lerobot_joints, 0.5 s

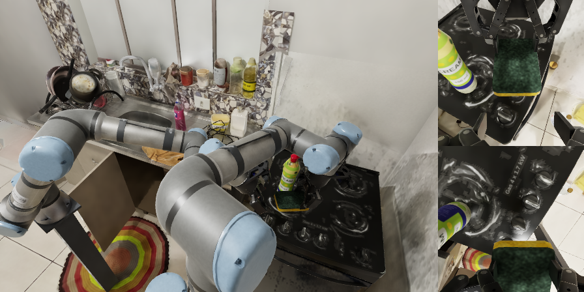R joints -100 -101 -91 -89 99 41, 489 -540 898, -15 19 -97, -79 -61 1, 66. L joints -145 -131 -64 -38 92 -2, 415 -448 907, 37 -48 -80, -79 -61 0, 88. Camera -116 -616 1628, 62 43 -66, 57 -82 0
{"right_j1.pos": -100.1, "right_j2.pos": -100.9, "right_j3.pos": -91.0, "right_j4.pos": -88.9, "right_j5.pos": 99.2, "right_j6.pos": 40.9, "right_grip.pos": 75, "left_j1.pos": -144.9, "left_j2.pos": -131.0, "left_j3.pos": -63.8, "left_j4.pos": -38.1, "left_j5.pos": 91.6, "left_j6.pos": -2.2, "left_grip.pos": 100}

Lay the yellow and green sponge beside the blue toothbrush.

{"right_j1.pos": -98.8, "right_j2.pos": -98.5, "right_j3.pos": -93.8, "right_j4.pos": -88.2, "right_j5.pos": 99.5, "right_j6.pos": 42.3, "right_grip.pos": 30, "left_j1.pos": -144.7, "left_j2.pos": -133.8, "left_j3.pos": -59.6, "left_j4.pos": -39.6, "left_j5.pos": 91.5, "left_j6.pos": -2.1, "left_grip.pos": 100}
